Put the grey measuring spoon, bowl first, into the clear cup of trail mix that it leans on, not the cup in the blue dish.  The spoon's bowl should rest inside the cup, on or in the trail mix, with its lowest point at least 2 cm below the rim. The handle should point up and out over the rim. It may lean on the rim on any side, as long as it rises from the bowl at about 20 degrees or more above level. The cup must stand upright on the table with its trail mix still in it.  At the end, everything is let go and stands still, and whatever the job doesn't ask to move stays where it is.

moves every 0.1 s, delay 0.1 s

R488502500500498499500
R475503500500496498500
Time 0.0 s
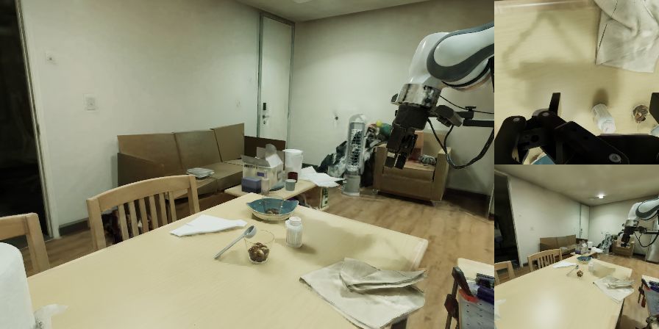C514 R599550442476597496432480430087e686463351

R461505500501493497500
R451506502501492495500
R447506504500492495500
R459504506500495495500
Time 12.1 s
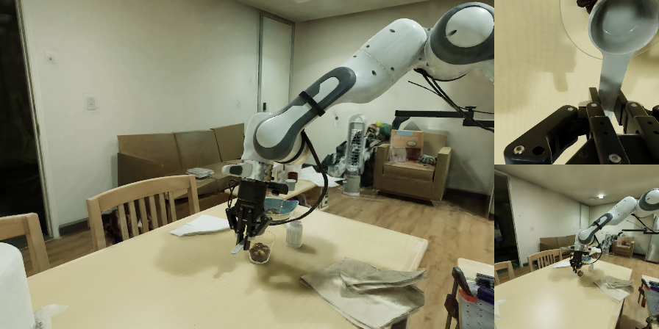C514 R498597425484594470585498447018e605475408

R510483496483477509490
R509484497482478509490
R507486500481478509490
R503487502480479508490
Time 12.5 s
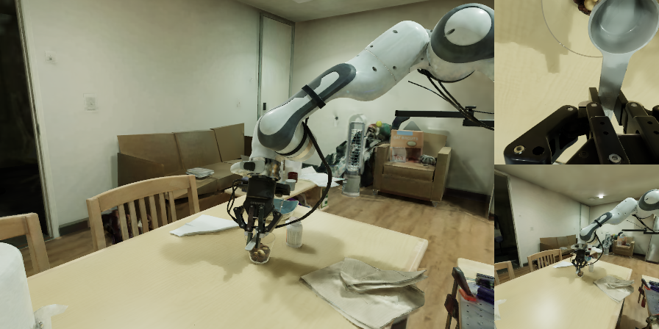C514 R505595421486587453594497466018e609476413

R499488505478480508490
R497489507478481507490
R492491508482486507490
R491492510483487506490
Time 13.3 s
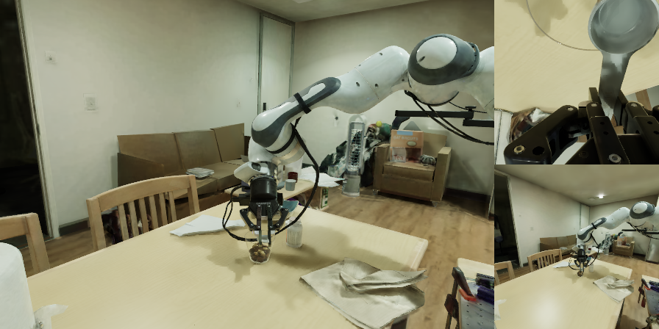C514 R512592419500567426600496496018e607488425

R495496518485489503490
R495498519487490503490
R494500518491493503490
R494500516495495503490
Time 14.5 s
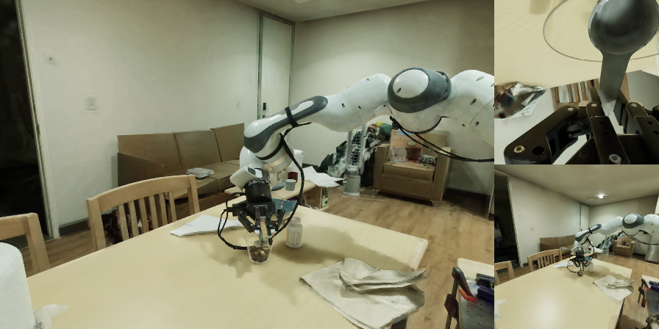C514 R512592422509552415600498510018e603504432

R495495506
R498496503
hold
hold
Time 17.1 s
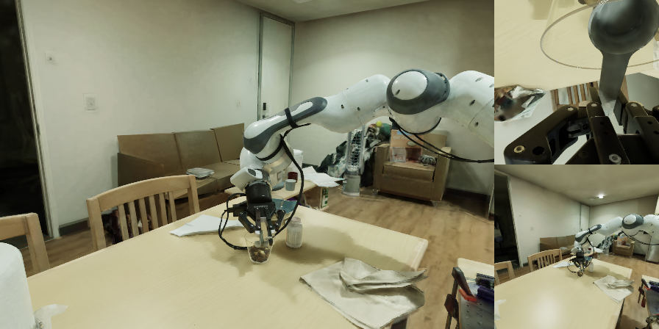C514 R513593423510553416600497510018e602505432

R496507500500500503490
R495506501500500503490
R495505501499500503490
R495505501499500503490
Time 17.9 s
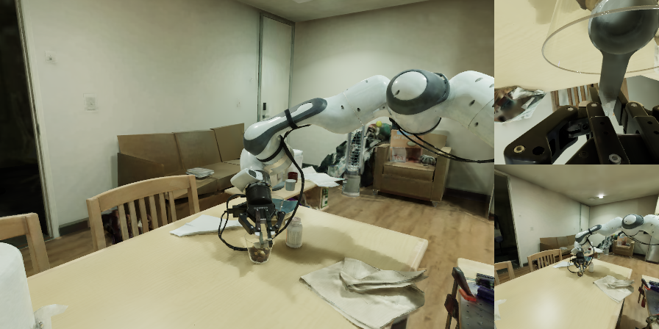C514 R513594423509553416600499510018e602505432

R497503500
R497503500
R497502499
R497501500
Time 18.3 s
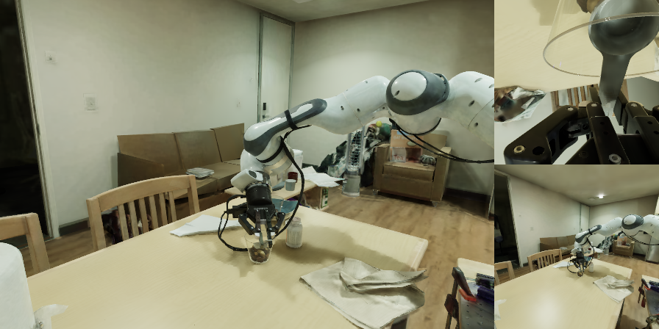C514 R513595423509553416600499510018e602505432

R497500500
R498499500
hold
R500498500
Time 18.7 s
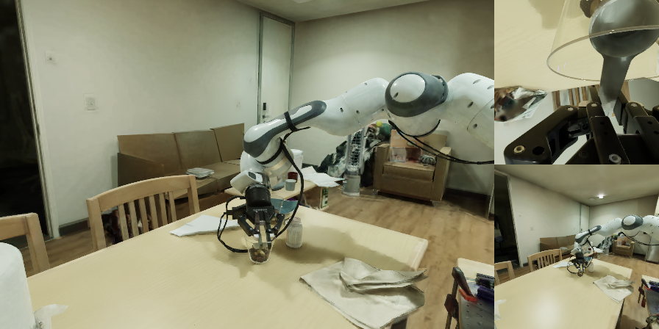C514 R512596423508552415600500509018e602506433

R500497500
R500497500
R500497500
R500498500
R500498500
R500498500
R500498500
R501498500
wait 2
R501499500500500499526
R501499500500500499526
R501499500500500499526
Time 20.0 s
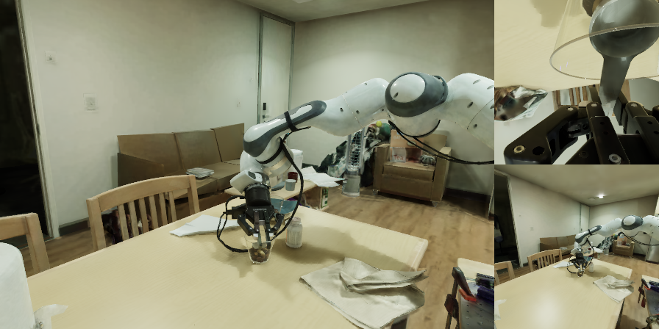C514 R512595423508552415600500509022e602506433

R501499500500500500517
R501499500500500500508
hold
hold
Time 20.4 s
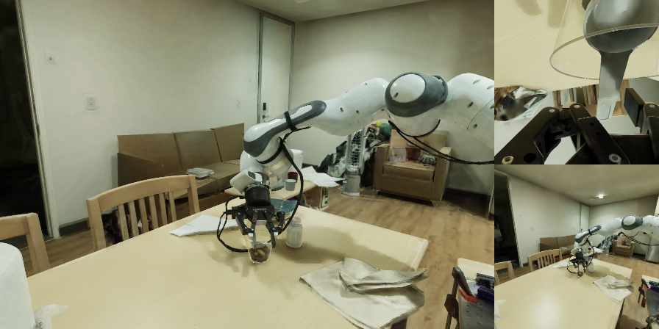C514 R512595423508552415600500509044e602506433

hold
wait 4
R501491505503500500509
R500484510506500500509
R499472518512500501507
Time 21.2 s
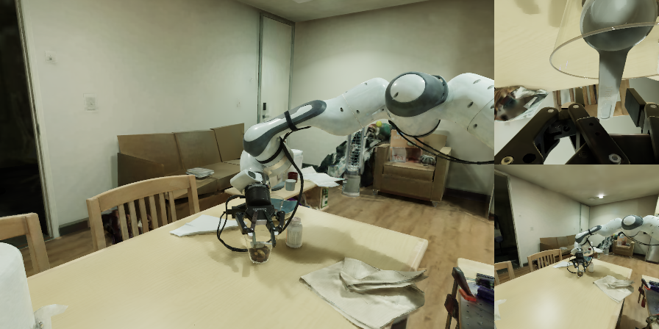C514 R512595423508553415600500509050e602505432

R500463524518499501500
R501459527524499502500
R502459528527499502500
R503465523527499501500
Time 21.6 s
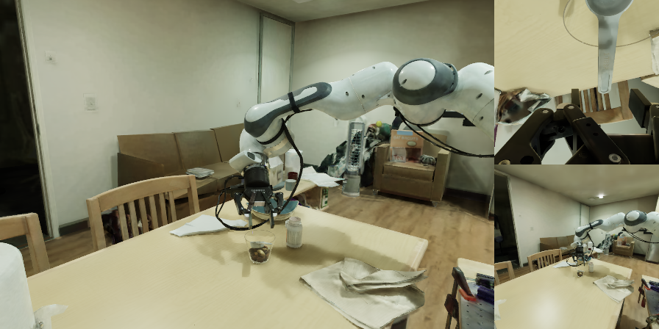C514 R510581431505566425600501508053e605496429

R505472519525499500500
R506487512518499500500
R506500507512500499500
R506510505508500499500
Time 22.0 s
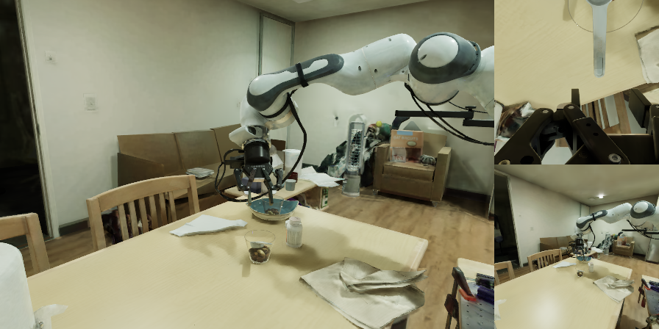C514 R510571435505577437600501509053e607486424

R504514504506500499500
R503514504505500500500
R502511504505500500500
R501507502504499500500
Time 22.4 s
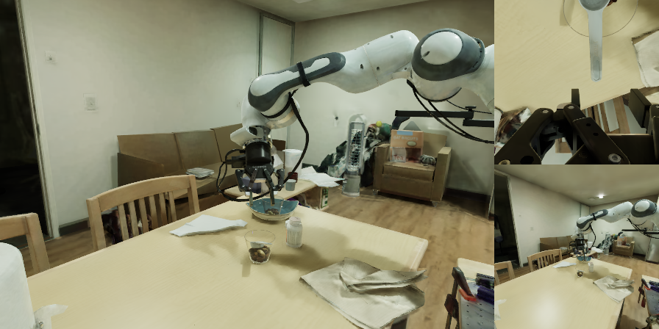C514 R511573436505579439600500508053e608484423

R501502501
hold
hold
hold
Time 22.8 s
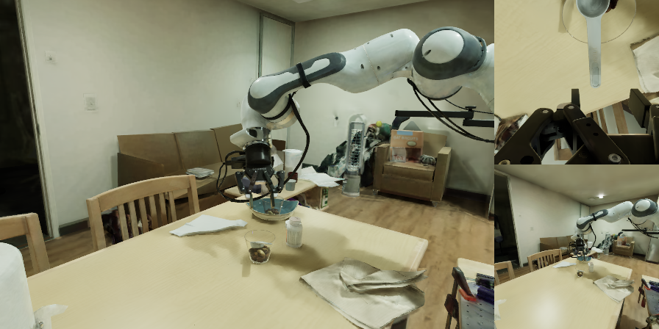C514 R511574436506581442600499509053e608484422

hold
hold
hold
hold
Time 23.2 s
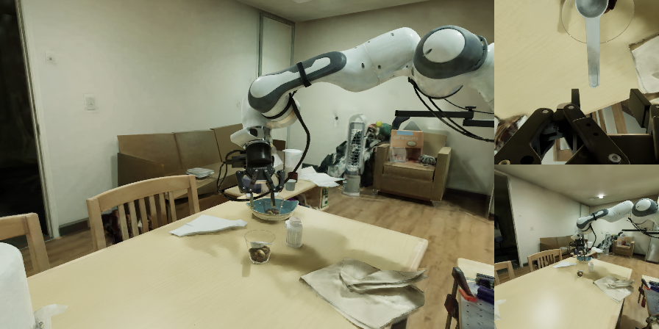C514 R511574436506581442600499509053e608483421

hold
hold
hold
hold
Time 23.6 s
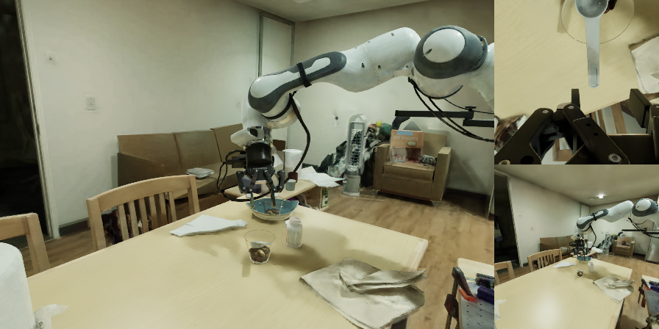C514 R511574436506581442600499510053e608483421

hold
hold
hold
hold
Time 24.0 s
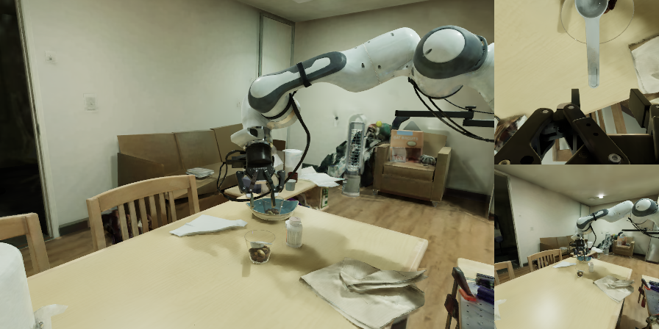C514 R511574436506581442600499510053e608483421

hold
hold
hold
hold
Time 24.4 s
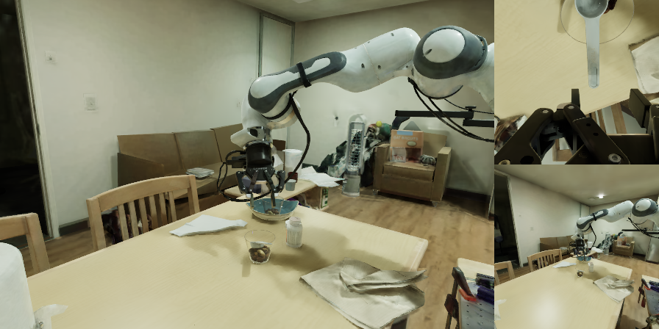C514 R511574436506581442600499510053e608483421

done
